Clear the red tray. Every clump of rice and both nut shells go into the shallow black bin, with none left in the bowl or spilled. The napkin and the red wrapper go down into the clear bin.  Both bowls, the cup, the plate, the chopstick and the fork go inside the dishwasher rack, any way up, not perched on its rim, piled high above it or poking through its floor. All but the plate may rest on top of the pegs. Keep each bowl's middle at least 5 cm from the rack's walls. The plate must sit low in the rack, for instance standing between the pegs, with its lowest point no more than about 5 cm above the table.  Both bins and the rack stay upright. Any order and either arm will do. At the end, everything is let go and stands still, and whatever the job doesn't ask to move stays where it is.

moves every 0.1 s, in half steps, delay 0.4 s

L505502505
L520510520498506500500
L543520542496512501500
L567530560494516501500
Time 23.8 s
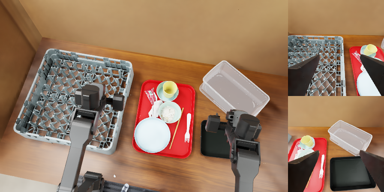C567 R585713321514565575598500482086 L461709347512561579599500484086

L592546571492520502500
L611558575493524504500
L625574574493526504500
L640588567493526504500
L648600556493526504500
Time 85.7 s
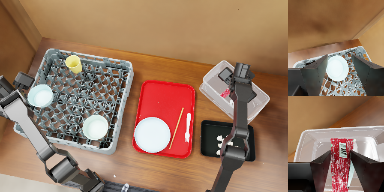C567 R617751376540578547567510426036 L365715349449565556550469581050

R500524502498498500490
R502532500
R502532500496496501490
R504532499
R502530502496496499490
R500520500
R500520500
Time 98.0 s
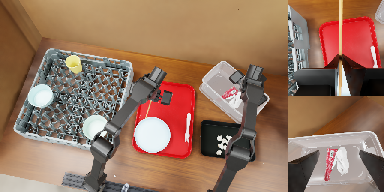C567 R630753371542581542563507422085 L511745357515593533595496468004

L336528556492494510496
L318530547489494508496
L305530534489492508496
L304528518489492506496
L308528500489492504496
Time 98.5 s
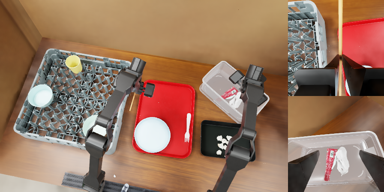C567 R630753371542581542563507422085 L487749368508595530596500472004

L321526485490494502496
L342524475492494502496
L370520471494496499496
L405516472496496499496
L445510483
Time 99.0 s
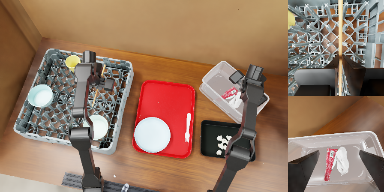C567 R630753371542581542563507422085 L439756373502598521598503479004

L480504494
hold
hold
hold
hold
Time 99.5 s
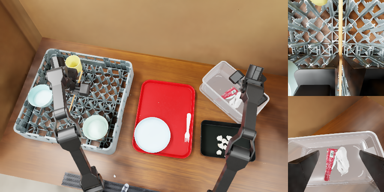C567 R630753371542581542563507422085 L414759368501599517598502482004

hold
L500512500
L500524500
L500530500
L500530500
L500530502
L502532500
L502518500
L500518500
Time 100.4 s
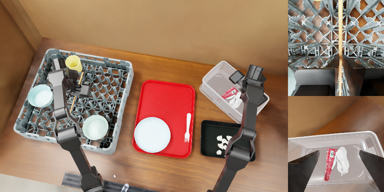C567 R630753371542581542563507422085 L414764368502599517598502482004

L500522502
L500530500
L500520500
L500520502
L500526502
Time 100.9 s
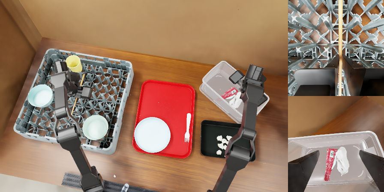C567 R630753371542581542563507422085 L414770368502599517598502482004

L502524500
L500518500
L500514500
L500510500500500500514
L500508500498500500510
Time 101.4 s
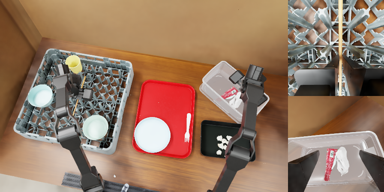C567 R630753371542581542563507422085 L414776368502599517598502482004

L500502500500500500508
hold
L502478500
L504456499
L502430502
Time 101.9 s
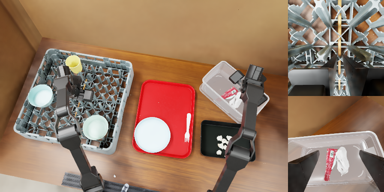C567 R630753371542581542563507422085 L414778368501599517598502482013

L502418502
L516416507506500501537
L530418508513500502537
L548424517521498504523
L560426523526500505500
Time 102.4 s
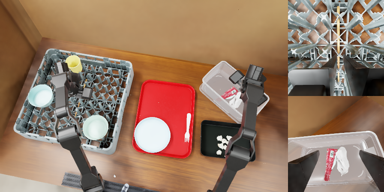C567 R630753371542581542563507422085 L414769368502599517598502482012

L555442519521500504500
L544454516517500503500
L520476508508498500500
L507492503
hold
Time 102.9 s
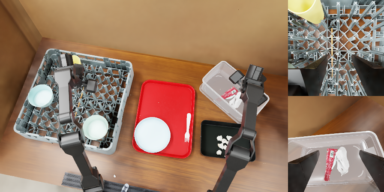C567 R630753371542581542563507422085 L425750372499595531598506482050

hold
hold
hold
hold
hold
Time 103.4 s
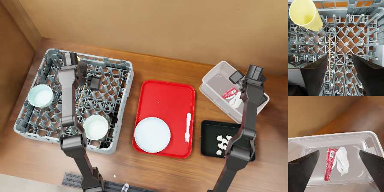C567 R630753371542581542563507422085 L428745373499593536598508484050

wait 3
L509500502
L531506510
L569514519497502496500
L605522524495500495500
L635526523493500493500
L664530515493500493500
L686538503493500495500
L704540487493498495500
L716544466493498495500
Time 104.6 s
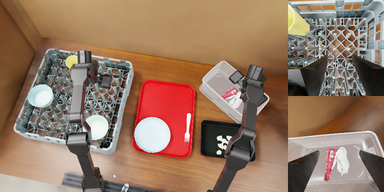C567 R630753371542581542563507422085 L444748377501594534598506483050

L721546445493500497500
L719550421
L707548403498498498500
L689546386
L671544377498498498500
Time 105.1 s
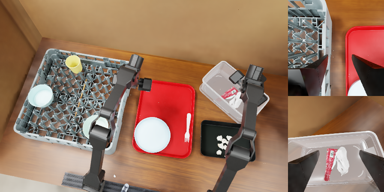C567 R630753371542581542563507422085 L493758374504596528599501483050

L646540374
L619536382
L590530400502500498500
L562522424
L536514454
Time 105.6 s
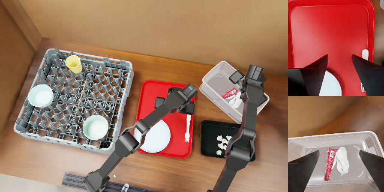C567 R630753371542581542563507422085 L541770347504596527599501483050

L512508481
hold
hold
hold
hold
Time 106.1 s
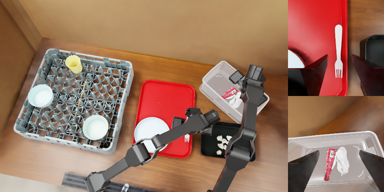C567 R630753371542581542563507422085 L559776328505596528599500483050

L500512502500500500472
L500524502500500500472
L502526502500500500486
L500528502500500500508
L500528502
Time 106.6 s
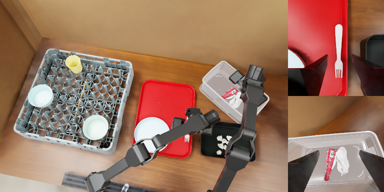C567 R630753371542581542563507422085 L559776328505596528599500484043

L498530502
L500520502500500500493
L500518502500500502493
L500514502
L500512502
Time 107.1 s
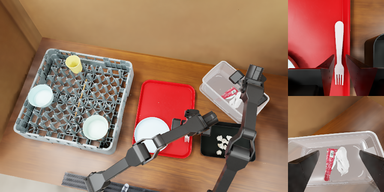C567 R630753371542581542563507422085 L559783328505596528599500484023

L500506500
hold
L500502500498500500483
L498504500498500500483
L500502500500500500490
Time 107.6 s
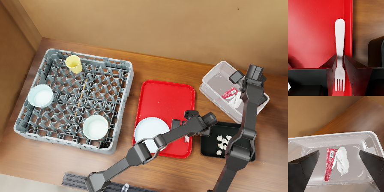C567 R630753371542581542563507422085 L559786329504596528599500484016

L500504498500500500491
L491482494500500500491
L477466488
L471450490
L467442497502500498491
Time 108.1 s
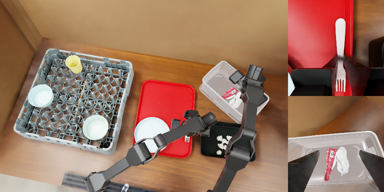C567 R630753371542581542563507422085 L559786329505596528599500484009

L457438519505500495491
L447434539507500493491
L444436554509500492491
L442436557509500492491
L443438559510500490491
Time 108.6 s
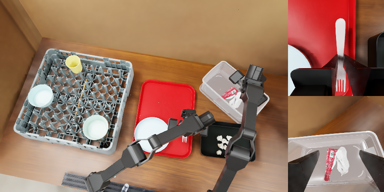C567 R630753371542581542563507422085 L553776327505596528599500484009

L445438558510500490491
L453450548507500493491
L462458536505500495491
L483478516
L495492505
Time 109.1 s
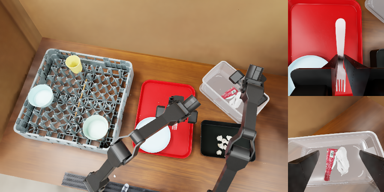C567 R630753371542581542563507422085 L539760341512593535598494483009

hold
hold
hold
hold
hold
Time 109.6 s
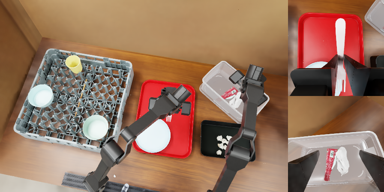C567 R630753371542581542563507422085 L533754347515591538598492483009

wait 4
L491500508
L466502525499500504491
L430504549497498507491
L397504566496500511491
L366508574493500514491
L338506576491500514491
L318506570490500512491
L301506557490500510491
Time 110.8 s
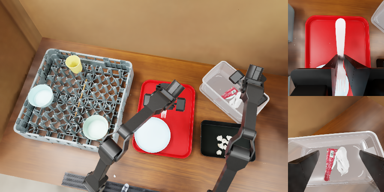C567 R630753371542581542563507422085 L524754353512592537598494484009

L298506539489502506491
L298504521489502506491
L307504503489502504491
L326504487490502502491
L349502478492502500491
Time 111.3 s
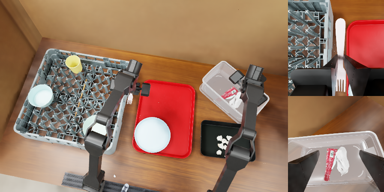C567 R630753371542581542563507422085 L480756369502596529599503484009

L379500476
L412500477496502499491
L448500486
L480500494
hold
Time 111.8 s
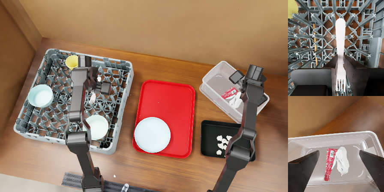C567 R630753371542581542563507422085 L436756368501598520598502482009

hold
hold
hold
hold
L500512502
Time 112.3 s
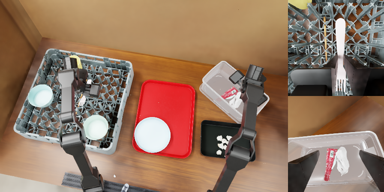C567 R630753371542581542563507422085 L427756365502598519598501482009

L500524500
L498528500
L498528500
L500526502
L500528500
L498530500
L498530500
L500528500
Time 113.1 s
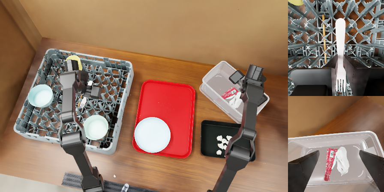C567 R630753371542581542563507422085 L427762365502598519598501482009

L498528500502502500491
L500530500
L500528500
L500528500
L498530500
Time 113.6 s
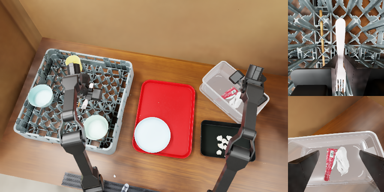C567 R630753371542581542563507422085 L427769365502598519598501481009

L498520500
L498514500
L500512502
L500510500500500500514
L500508498498500500511
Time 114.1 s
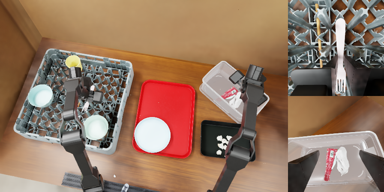C567 R630753371542581542563507422085 L427776365503598520598501480009

L500506498498500500510
L498504498
L499482496
L499458496
L500430500
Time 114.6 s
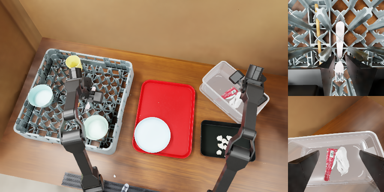C567 R630753371542581542563507422085 L427777366503598521598501480021

L503418495
L516414501505510503540
L531414502509518504540
L548422505513524505540
L557428507514528507531
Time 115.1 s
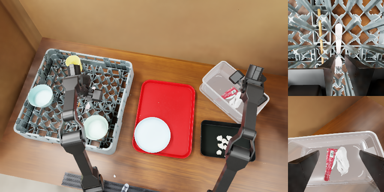C567 R630753371542581542563507422085 L427768366503598519598501480019

L560432506514530507517
L560432506516532507500
L550442504513526505500
L540452506511520506500
L521474504507510503500
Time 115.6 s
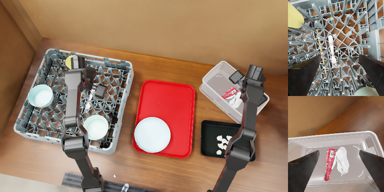C567 R630753371542581542563507422085 L438749367503596527593507463084

L506492501
hold
hold
hold
hold
